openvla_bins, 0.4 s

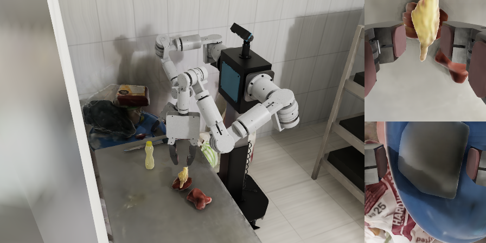R -163 91 2343, -46 63 63, -82 -57 -3, 101. L 2 202 1603, -2 84 54, 100 6 -6, 53. Camera 1232, 0 -83 -56

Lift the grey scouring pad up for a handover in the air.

129 130 131 129 125 132 255 128 128 128 128 128 128 131
